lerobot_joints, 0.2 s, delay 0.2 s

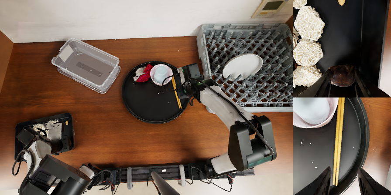R joints 15 96 61 -32 3 2, 370 -163 96, 39 5 -92, 20 -98 3, 39. L joints 55 79 33 -37 10 44, 151 406 36, 22 0 -98, 16 -99 4, 34. Camera 26 34 897, 36 -2 -93, -5 -100 0
{"right_j1.pos": 14.7, "right_j2.pos": 96.1, "right_j3.pos": 60.8, "right_j4.pos": -31.9, "right_j5.pos": 2.9, "right_j6.pos": 2.3, "right_grip.pos": 42, "left_j1.pos": 55.4, "left_j2.pos": 79.0, "left_j3.pos": 33.3, "left_j4.pos": -36.8, "left_j5.pos": 9.7, "left_j6.pos": 44.3, "left_grip.pos": 36}

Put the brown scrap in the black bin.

{"right_j1.pos": 16.5, "right_j2.pos": 97.9, "right_j3.pos": 61.3, "right_j4.pos": -31.0, "right_j5.pos": 3.6, "right_j6.pos": 8.4, "right_grip.pos": 42, "left_j1.pos": 56.2, "left_j2.pos": 79.6, "left_j3.pos": 32.3, "left_j4.pos": -32.8, "left_j5.pos": 9.8, "left_j6.pos": 44.6, "left_grip.pos": 34}
